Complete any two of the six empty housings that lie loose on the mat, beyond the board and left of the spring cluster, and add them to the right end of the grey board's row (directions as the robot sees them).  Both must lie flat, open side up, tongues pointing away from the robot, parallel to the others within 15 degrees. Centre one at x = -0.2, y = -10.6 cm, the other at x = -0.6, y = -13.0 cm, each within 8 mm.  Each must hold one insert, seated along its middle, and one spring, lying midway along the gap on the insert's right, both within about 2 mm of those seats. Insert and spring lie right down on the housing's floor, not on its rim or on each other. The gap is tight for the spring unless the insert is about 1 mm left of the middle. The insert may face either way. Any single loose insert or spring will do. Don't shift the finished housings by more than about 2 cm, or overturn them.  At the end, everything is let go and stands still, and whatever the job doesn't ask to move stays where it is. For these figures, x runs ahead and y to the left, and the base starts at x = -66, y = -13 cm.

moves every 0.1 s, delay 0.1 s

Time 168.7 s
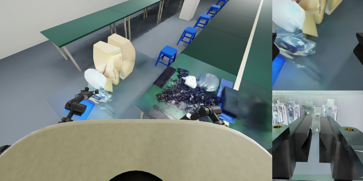C557 R609733303500600499576500435008e629635237 L397693377498565576600503501078e395640241 E500558

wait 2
R500501501
R499503501
R499503502500499500500
R499503502
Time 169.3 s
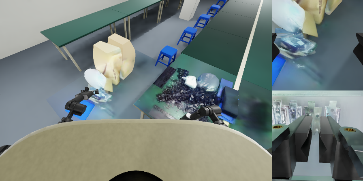C557 R608734303499600500576500435008e628635238 L397693377498565576600503501078e395640241 E500558

R499503502500499500500
R499503502
R499504501500498500500
R499502501
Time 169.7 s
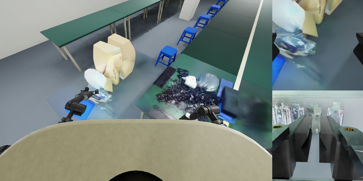C557 R608735304499600500577500437008e628635238 L397693377498565576600503501078e395640241 E500558

hold
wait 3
R499502501
R499502502
R499502502
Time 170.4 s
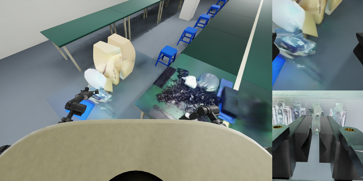C557 R608735305499600500578500437008e627635239 L397693377498565576600503501078e395640241 E500558

hold
hold
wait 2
R500500500500500500514
R500500500500500500514
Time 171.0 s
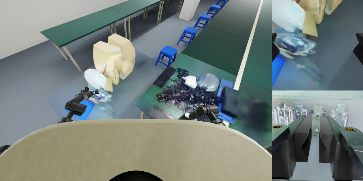C557 R608736305499600500578500437010e627635239 L397693377498565576600503501078e395640241 E500558

R499500499500500500511
R500500499
hold
hold
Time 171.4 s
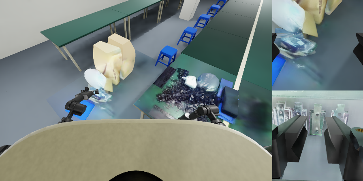C557 R608736305499600500578500437020e628635239 L397693377498565576600503501078e395640241 E500558

R500496500
R500492500
R507480495
R514470489
R511482491500524500500
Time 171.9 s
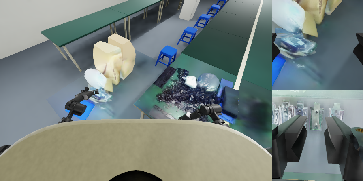C557 R610727303499600500578501437020e628635237 L397693376498565576600503501078e395640241 E500558

R504496496500547500500
R500500499500552500500
R499500499500552500500
R498501499500528500500
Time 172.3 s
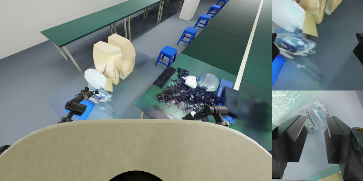C557 R611726303500600500512500401020e621637233 L397693376498565576600503501078e395640241 E500558

R499501499499505500500
hold
hold
hold
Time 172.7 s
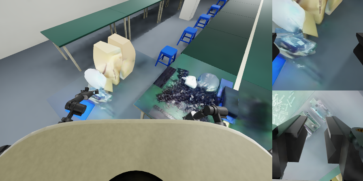C557 R610726302500600500507500400020e618638231 L397693376498565576600503501078e395640241 E500558

hold
R508505492500505501500e506499492
R528515474499516501500e519494476
R550522456499527500500e532487462
R562520450499533500500e539480456
R559512457500530499500e536478462
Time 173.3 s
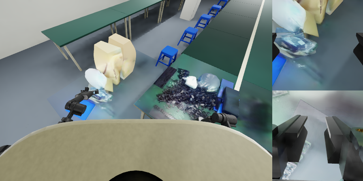C557 R628725282498600499470498405020e626626216 L396685371497565576600503501078e395632235 E500558

R541505471501519498500e523483474
R517501489501507499500e509492489
R504500497
hold
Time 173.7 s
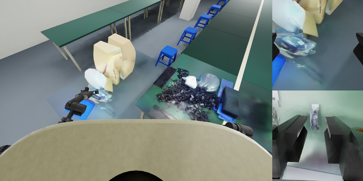C557 R639735279500600499453499411020e634629213 L398693377498565576600503501078e395640241 E500558

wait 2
R500502500
R500503501
R500503501500499500500
R500504501
R501504501
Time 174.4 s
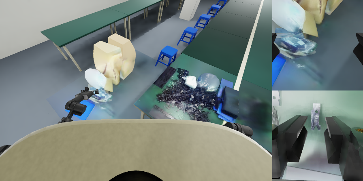C557 R639736280500600500454499411020e634629213 L397693377498565576600503501078e395640241 E500558

R501503501
R500503500
R500503501
R500503501
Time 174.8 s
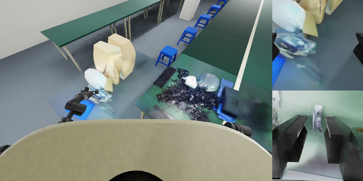C557 R640737280500600500454500411020e634630214 L397693377498565576600503501078e395640241 E500558

R500503500
hold
hold
R500501500
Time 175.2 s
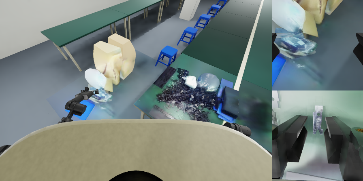C557 R640738280500600500454500411020e634630214 L398693377498565576600503501078e395640241 E500558

hold
R500502500
R500502500
R500500500
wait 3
R500500500500500500495
R500500500500500500495
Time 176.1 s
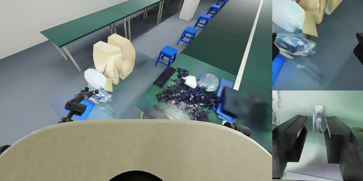C557 R640738280500600500454500411019e634630214 L397693377498565576600503501078e395640241 E500558

R500500500500500500494
R500500500500500500495
R500500500500500500495
R500500500500500500495
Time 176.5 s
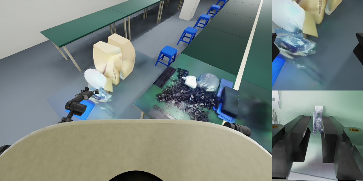C557 R640738281500600500454500411009e634630214 L397693377498565576600503501078e395640241 E500558

R500500500500500500495
R500500500500500500495
R500497500500500500495
R500493500500500500495
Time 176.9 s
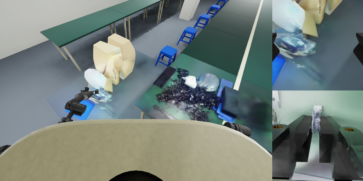C557 R640738280500600500455500411008e634630214 L397693376498565576600503501078e395640241 E500558

R491477506500500500507
R482461513
R488475509500476500500
R498494502500453500500
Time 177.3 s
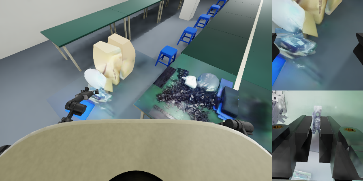C557 R634727284499600500469500405008e638627215 L397693376498565576600503501078e395640241 E500558

R501500500499448500500
R501500500500448500500
R501499500500448500500
R501499500500449499500
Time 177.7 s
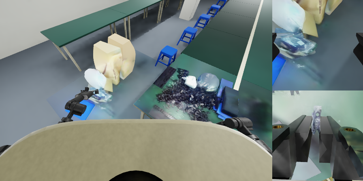C557 R635727283499600499548500412008e651619219 L398693377498565576600503501078e395640241 E500558

R501499501500471499500
R501500501500494500500
hold
hold
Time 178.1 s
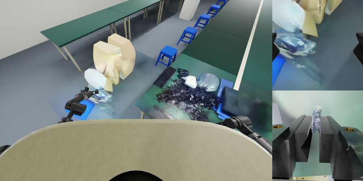C557 R635727283500600500569500427008e655617222 L398693377498565576600503501078e395640241 E500558

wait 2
R490506506e490511505
R463516524500496500500e467532520
R437518542500491501500e449544537
R440510540500491501500e455534536
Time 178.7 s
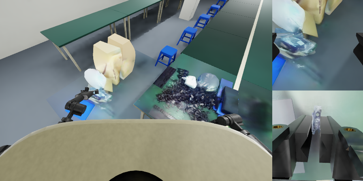C557 R622732292500600499574500432008e647623228 L397693377498565576600503501078e395640241 E500558

R471502522501496500500e479514519
R493500506
hold
hold
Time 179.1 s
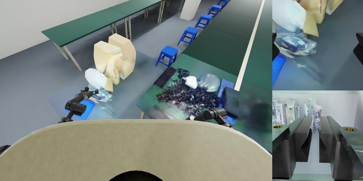C557 R613724293499600500576501436008e638621230 L396685371497565576600503501078e395632235 E500558

hold
R500501501
R499502502
R499503502
R498503502
R498502503
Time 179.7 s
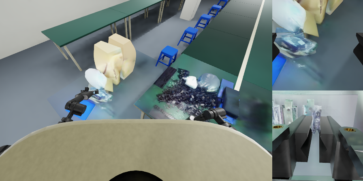C557 R613725293500600500576500435008e638621230 L396685371497565576600503501078e395632235 E500558

R499502503
R499503503
R498502502
hold
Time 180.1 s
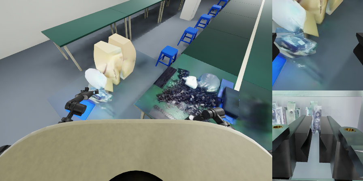C557 R613726294500600500576500435008e637622231 L396685371497565576600503501078e395632235 E500558

hold
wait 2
R500502501
R499503502
R498503502
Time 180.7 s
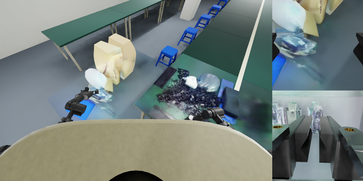C557 R613726295500600500576500435008e636622231 L396685371497565576600503501078e395632235 E500558

R499502501
hold
hold
hold
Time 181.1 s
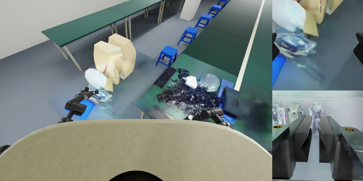C557 R612727295500600500576500435008e636622232 L396685371497565576600503501078e395632235 E500558

hold
R500500501
R499500501
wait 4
R500500500500501500514
R500500500500501500507
hold
hold
hold
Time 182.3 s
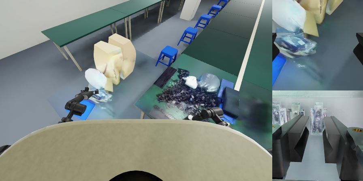C557 R612727295500600500576500435015e636622232 L396685371497565576600503501078e395632235 E500558

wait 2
R500496500
R500492500
R505484504
R510477509
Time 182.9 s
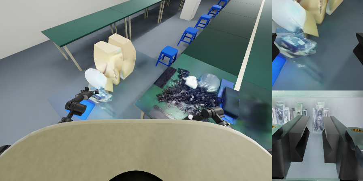C557 R612723296500600500576500435015e638621233 L396685371497565576600503501078e395632235 E500558

R507486507500476500500
R502497502500453500500
R501500500500448500500
R501500501500449500500
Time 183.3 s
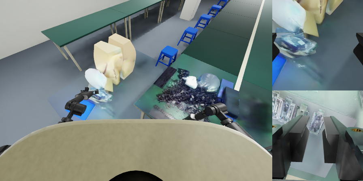C557 R614720297499600500599501487015e645616237 L396685371497565576600503501078e395632235 E500558

R501499501500449500500
R501499501500448500500
R501500500500448500500
R501500501500449500500
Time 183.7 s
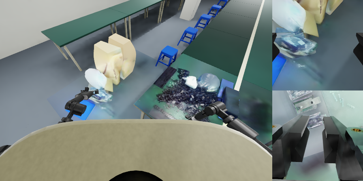C557 R614719297499600499577501563015e652610243 L396685371497565576600503501078e395632235 E500558

R501500501500448500500
R500500501501448500500
R501499501501449500500
R501499501500449500500
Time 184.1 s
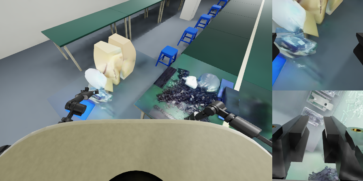C557 R614719297499600499506501600015e655605247 L396685371497565576600503501078e395632235 E500558

R500500501500472500500
R500500501500495500500
hold
hold
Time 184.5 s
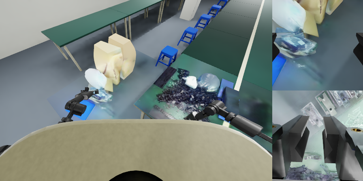C557 R614719298499600499482501598015e655605249 L396685371497565576600503501078e395632235 E500558

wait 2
R506504510501502498500e494507500
R520512528502506496500e481521499
R530519531501509495500e471529497
R525516517499509495500e476523498
R508507503499504498500e489509499
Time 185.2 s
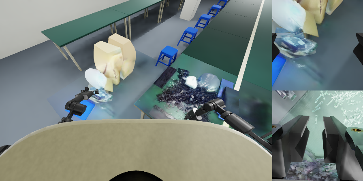C557 R625734313507600500493500600015e649620254 L397693376498565576600503501078e395640241 E500558

hold
hold
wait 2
R500502499
R500503499500499500500
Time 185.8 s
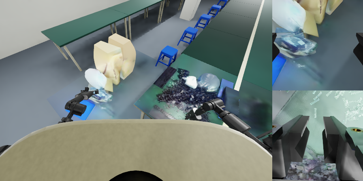C557 R625735313507600500494501600015e647622254 L397693376498565576600503501078e395640241 E500558

R500503500
R500504500
R499504499
R499504499500499500500
